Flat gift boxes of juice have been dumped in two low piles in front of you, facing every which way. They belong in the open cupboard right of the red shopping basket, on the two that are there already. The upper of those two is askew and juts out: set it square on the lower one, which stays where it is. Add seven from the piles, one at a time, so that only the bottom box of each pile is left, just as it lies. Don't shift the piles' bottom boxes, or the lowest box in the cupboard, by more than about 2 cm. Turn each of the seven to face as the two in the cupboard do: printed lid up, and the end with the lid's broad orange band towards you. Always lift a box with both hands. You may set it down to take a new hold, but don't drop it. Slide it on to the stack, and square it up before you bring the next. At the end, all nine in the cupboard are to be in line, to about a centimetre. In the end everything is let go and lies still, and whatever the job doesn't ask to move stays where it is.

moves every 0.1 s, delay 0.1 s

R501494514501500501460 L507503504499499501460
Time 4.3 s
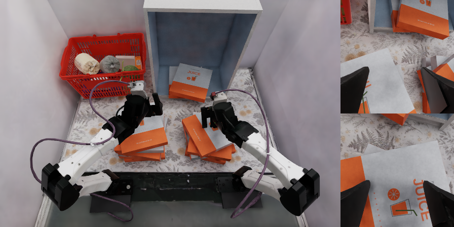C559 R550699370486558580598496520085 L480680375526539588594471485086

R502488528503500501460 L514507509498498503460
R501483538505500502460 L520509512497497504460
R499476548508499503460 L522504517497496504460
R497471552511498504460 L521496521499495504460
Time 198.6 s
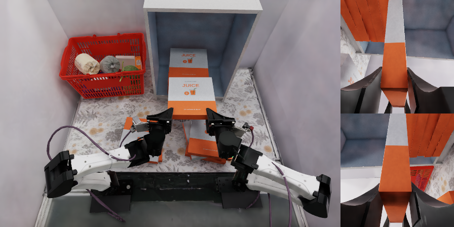C559 R542673361497509600503600491035 L500673361511509599500400509036

R504489500504501502490 L495483503504493499490
R504489501504501502490 L495483503504493499490
R504489501504501502490 L495483504504494499490
R504489501504501502490 L495483504504494499490
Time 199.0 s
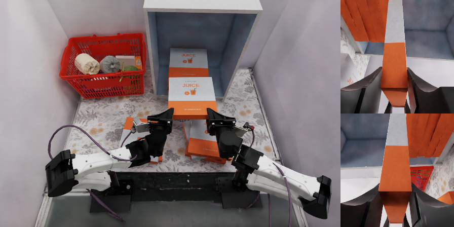C559 R542673361497509600503600491034 L500673360510509599499400509036

R503489500503501502490 L494484503504494499490
R502491500503501502490 L493486503504494499490
R501494500 L493489503503495499490
R501496500 L493492503502496498490
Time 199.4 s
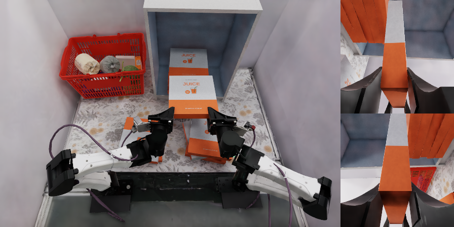C559 R543670361497506600502600494034 L500671360508507599501400507036

R501498500 L495494503501497498490
L495496502501497498490
L495497502501497498490
L495498502501497498490
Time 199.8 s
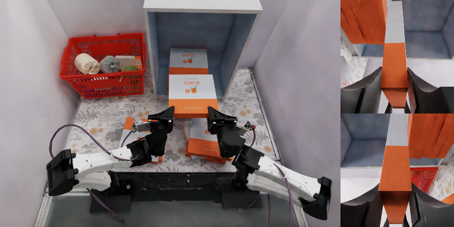C559 R543670361497505600501600495034 L500670360508506600501400506036

R502501500 L495498502500497498490
R502501501 L495498502500498498490
R502501501 L496498502500498498490
R502501500 L496498502500498498490
L496498502500498498490
L496499502
R502501501 L496499502
R502501501 L496499502
R502501501 L496498502
L496499501
L496499501
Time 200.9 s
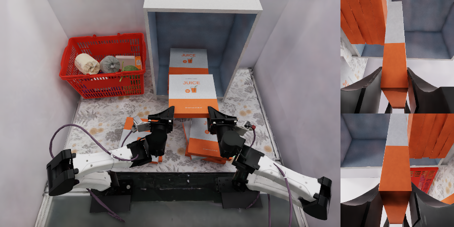C559 R543670361497505600501600495034 L500670360508506600501400506036

L496498501
L497498501
L497498501
R499494513502501502490 L497496515502499499490
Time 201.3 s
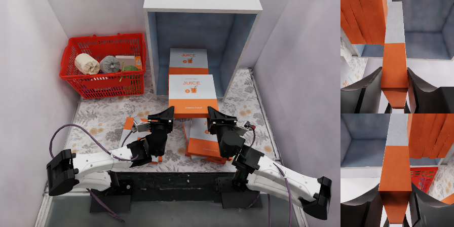C559 R543670361497506600502600494034 L500670360507506600500400506036

R496488527504501504490 L496493529504500499490
R494481538506501505490 L497491540505501500490
R496478544507501505490 L500489545506503500490
R497474545509500505490 L502486545507504500490
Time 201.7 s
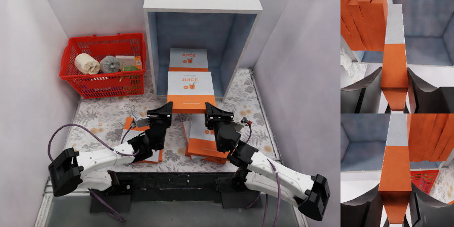C559 R541672370499506600500600494034 L498671371505506600500400506036

R498473543509500504490 L504486542508505500490
R500477543509499504490 L505489542507505500490
R501479544509499504490 L506492542507505500490
R502480541509499504490 L507492538507505501490
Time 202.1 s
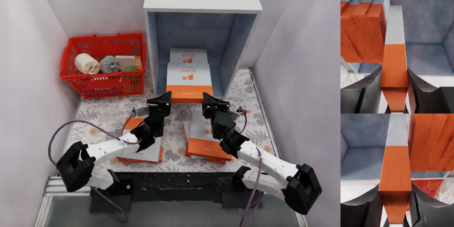C559 R540672384500505600500600495034 L497672384504505600501400505036

R502481542509499503490 L507494539508505500490
R502481543510499503490 L507493540508505500490
R503481540510499503490 L508492537508506500490
R503483539509499503490 L508495535508506501490
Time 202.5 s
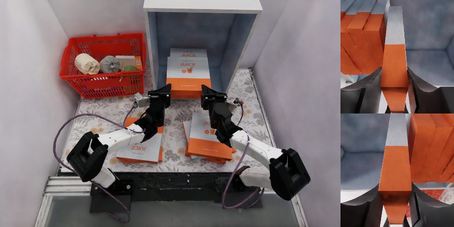C559 R539675397500504600500600496034 L497674397503504600501400504036

R504484534509499503490 L509495530508507501490
R504483531509499502490 L509494528508507501490
R505481522509499502490 L509492518507507501490
R505484515508499502490 L510493512507506500490
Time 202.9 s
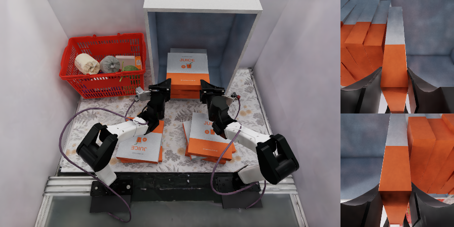C559 R539678406500503600499600497034 L497677406503503600501400503036

R506487511506499501490 L510494508506506500490
R506490511506499501490 L510496509505506500490
R506492511505499501490 L510497509505506500490
R505494510504498501490 L509499508504506500490
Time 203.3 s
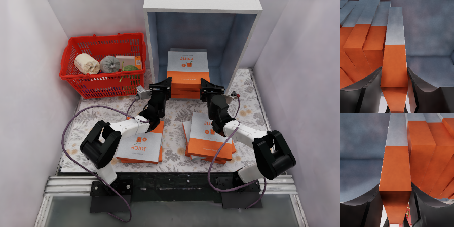C559 R540678408500501600499600499034 L497678408503502600501400502036

R505496510503498500490 L509500508504506500490
R504498509 L508501508503506500490
R504500509 L508502508503505500490
R503500509 L507502507502505500490
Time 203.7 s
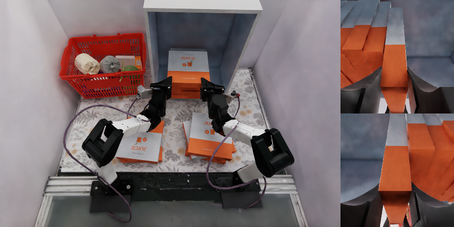C559 R541679409501500600500600500034 L498678410503501600500400501036

R503500508 L507501506502505500490
R503499506 L507501505502506500490
R503499506 L506500504502506500490
R503499505 L506500503502506500490
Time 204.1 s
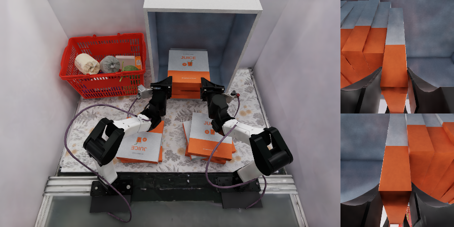C559 R541679409501500600500600500034 L498679410502501600500400501036

R503499505 L507500503502506500490
R502499505 L507500503502505500490
R502498504 L507500501501505501490
R502498503 L506499500501504501490
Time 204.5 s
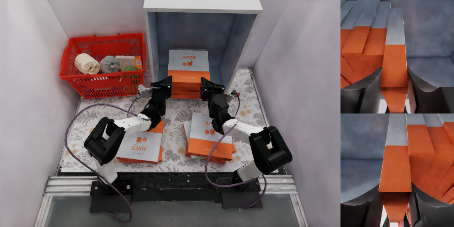C559 R541680410499499600500600501034 L498679411504500600500400500036

R502498502 L506499498501504501490
R502498502 L506499498501503501490
R503498502 L506499498
R502498502 L505499497
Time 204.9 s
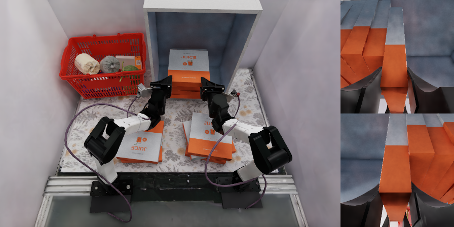C559 R541680410499499600500600501034 L498679412505500600500400500036

R502498502 L505499497
R502498502 L505499497
R502498501 L504499497
R501498501 L504499497
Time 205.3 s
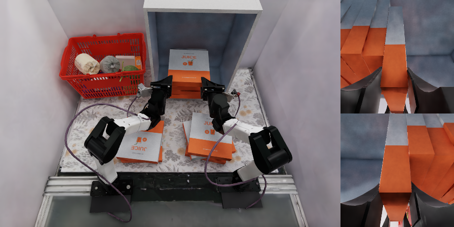C559 R541680411498499600500600501034 L498679412506499600500400499036

R501498501 L503499498
R501498501 L503499498
R501498501 L503499498
R501498501 L503499498
R501498501 L503499498
R501498500 L502500498
L502500498
L502500498
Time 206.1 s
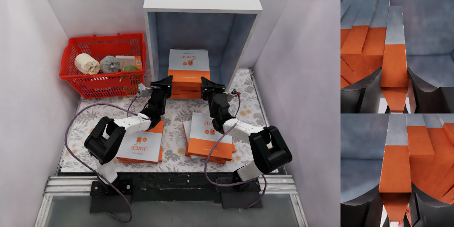C559 R541680411498499600500600501034 L498679412506499600501400499036

L502500498
L502500498
L502500498
R500498500500501500540 L502500498500501500540
R500498500500501500540 L502500498500501500540
R500499500500501500540 L502500499500501500540
R486505495498494497516 L504505498498502501514
R478508493497490496511 L504508498497502502510
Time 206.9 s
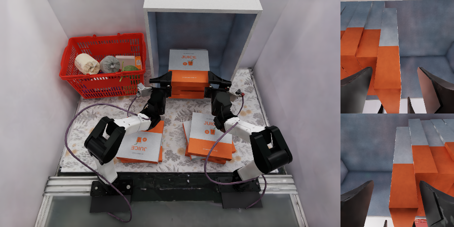C559 R548677413509497600496600503077 L498676412505496600498400496079

R478509493497490496507 L504509499497502502506
R482508494497492496500 L503509499497502502500
R488508496497494496500 L502509499497501502500
R494507497498496497500 L502508499497501502500
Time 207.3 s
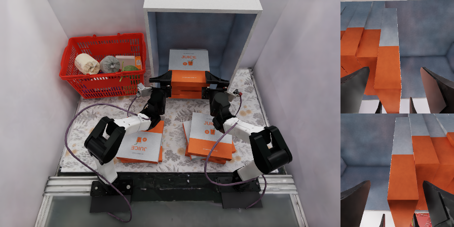C559 R543678412502498600497600502084 L498677412505497600499400497084

R499506495494500498500 L500506498493502501500
R502504492491503500500 L497503497490502499500
R504512482490503499500 L497504485492501498500
R505517476492503500500 L497501476496500498500
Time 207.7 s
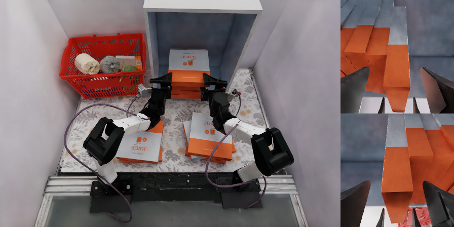C559 R541679409499504600500600496084 L498680411506505600500400505084

R507520479494504500500 L498503476
R508524480494505500500 L499510475
R507518483495505501500 L497508478
R508512483497505501500 L495505479
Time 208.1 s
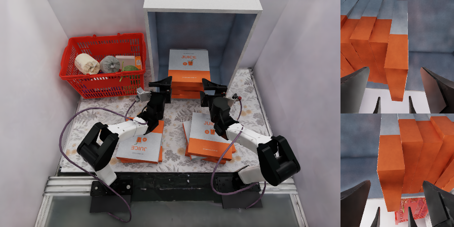C559 R541682403499508600502600492084 L498680404508506599500400506084

R508507487499505502500 L495498486501497498500
R511503493500505502500 L498495492502497498500
R511502497500505501500 L500495496502498499500
R512500498501504501500 L501497497
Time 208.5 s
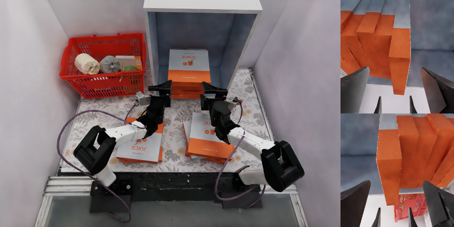C559 R541682399499508600501600492084 L498681400508507599499400507084

R512498498501504501500 L502495497
R513498498501503501500 L503495497
R512498499501503500500 L503494497
R511501499 L503493498
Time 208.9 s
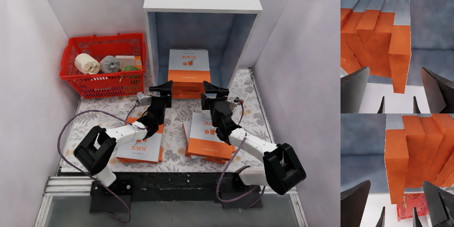C559 R542679398499505600500600495084 L499681399508507599500400507084

R509506500 L501493499
R508509501 L500493500
R507510501498502499500 L499493501
R507510501498502499500 L499493501
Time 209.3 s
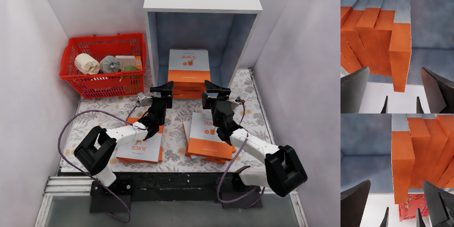C559 R543677397499504600500600496084 L499681398508507599500400507084

R507510501498502499500 L500493501
R506508501 L500493501
R504504501 L500493501
R502502501 L500495501
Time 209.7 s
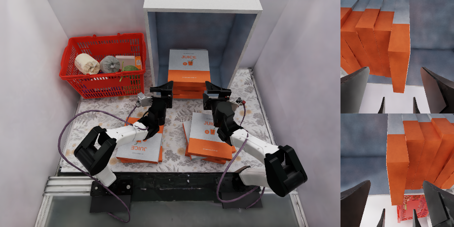C559 R544679397500505600500600495084 L499680398507506600499400506084

L500497500
hold
hold
R500501501500500500460 L500499500501501500460
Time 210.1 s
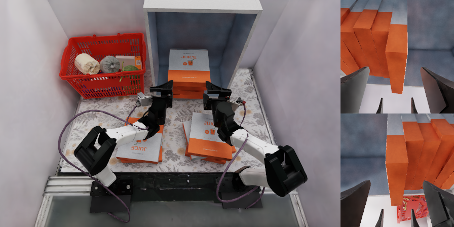C559 R544679397500505600500600495084 L499679398506506600499400506084

R500501501500500500460 L500499500501501500460
R500501501500500500460 L500499500501501500460
R499501500500500500470 L500499500501501500470
R499501500500500500474 L500499500501501500475
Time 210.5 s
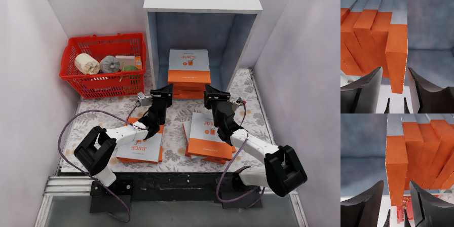C559 R545679397500505600501600495029 L499679398506506600499400506029

R499501500500500500487 L500499500500501500488
hold
hold
hold
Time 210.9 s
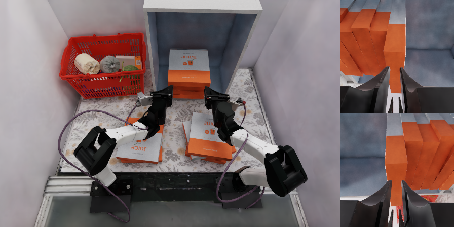C559 R545679397500505600501600495016 L499678398507505600499400505017

R499493512503500502500 L503497512502501499500
R498487524506500503500 L505492524504502498500
R498486531506499503500 L505496532503501499500
R498479534507499503500 L504506537500500501500
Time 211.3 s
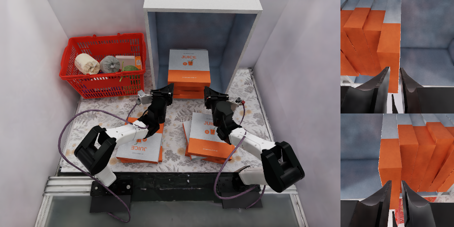C559 R545683402502507600501600493016 L500674402508501600496400501017

R496472522508498503500 L503515525498500503500
R495473520507497503500 L503517523497500504500
R495476518506497502500 L501517521496499504500
R495476520505497502500 L501518524496499504500
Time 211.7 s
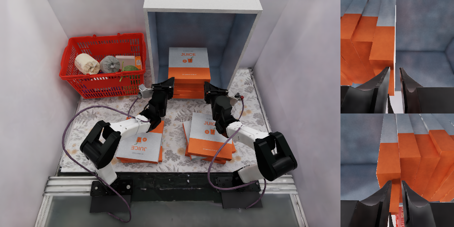C559 R546682408502505600500600495016 L501674408508500600496400500017

R496479516505497502500 L500520519495499504500
R496483511504497501500 L499522515495499504500
R497487509502497501500 L499523513494498504500
R497489509 L499524513494498504500
